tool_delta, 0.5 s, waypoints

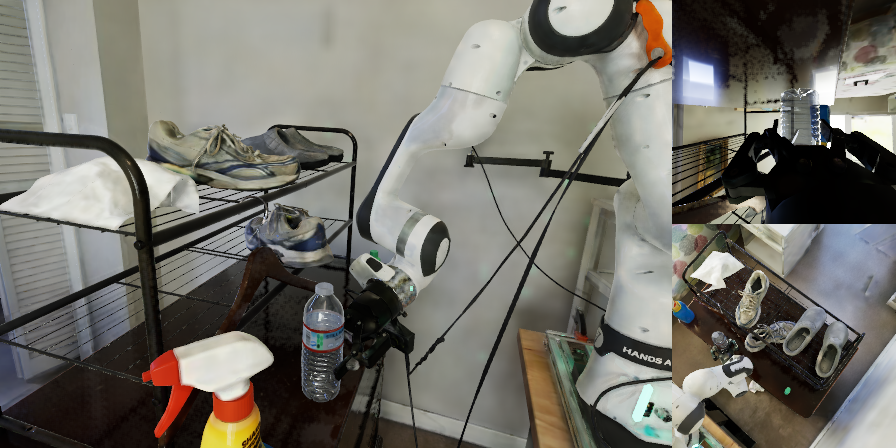R -6 386 516, -65 36 -67, 71 0 -70, 68. Camera 443, 1 28 96, 100 -5 0

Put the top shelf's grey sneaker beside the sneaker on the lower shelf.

R500500478500500500515
